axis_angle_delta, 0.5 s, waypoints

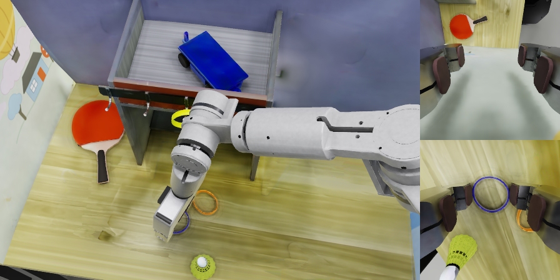R 373 88 15, 6 14 -99, 92 -40 0, 78. L 427 433 514, -1 -3 -100, -100 0 1, 102. Camera 61 -51 1092, 45 7 -89, 15 -99 0

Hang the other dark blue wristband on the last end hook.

right position: 0.0 0.0 -0.1; rotation: -0.22 -0.45 0.87 0.1; gripper: 6.5
left position: 0.0 0.0 0.0
